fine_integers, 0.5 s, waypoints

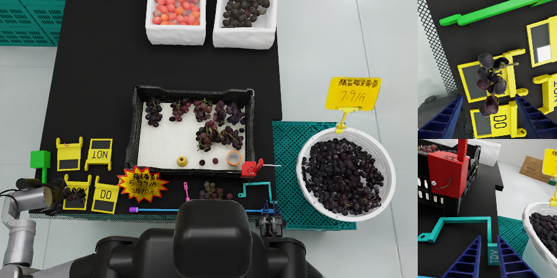R 209 -284 81, 97 -3 -25, 3 -97 25, 24. L 224 571 105, 17 10 -98, 97 -19 15, 78. Camera 79 -8 1394, 29 -1 -96, 1 -100 2
20916,-28367,8062,23301,2740,18058,2446,22437,57148,10498,23744,19826,3132,7775

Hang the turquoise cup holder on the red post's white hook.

24766,-28546,7162,23253,2739,18080,2381,22438,57148,10498,23733,19851,3133,7799
